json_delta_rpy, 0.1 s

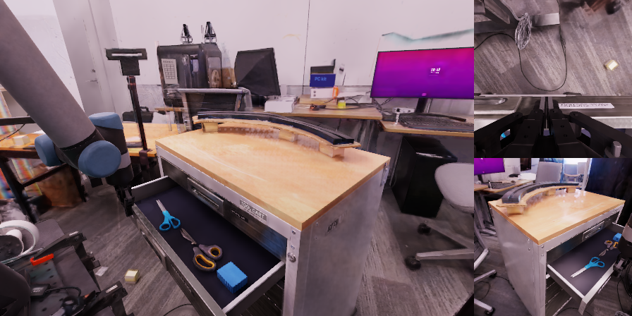R 303 217 -133, 0 0 -100, -2 100 0, 1. Camera 188 -482 294, 58 72 -39, 77 -64 -3

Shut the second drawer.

{"arm": {"position": {"x": 12.3, "y": 0.0, "z": -0.8}, "rotation": {"roll": 0.0, "pitch": -3.4, "yaw": 0.0}, "grip": 0.00}}
